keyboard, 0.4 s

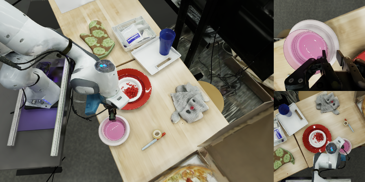R -121 869 298, -1 97 -23, -9 23 97, 32. Camera 915, -1 89 45, 100 1 0

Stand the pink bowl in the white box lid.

> x32
